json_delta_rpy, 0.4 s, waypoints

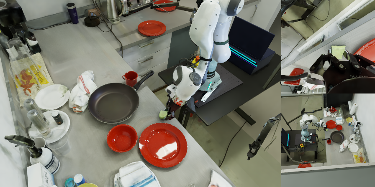R 443 136 15, 28 -19 -94, 55 83 0, 47. Camera 914 625 985, -34 -56 -76, -85 52 0

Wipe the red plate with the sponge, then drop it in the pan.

{"arm": {"position": {"x": 0.4, "y": -1.6, "z": -0.8}, "rotation": {"roll": 0.0, "pitch": 0.0, "yaw": 0.1}, "grip": 0.08}}
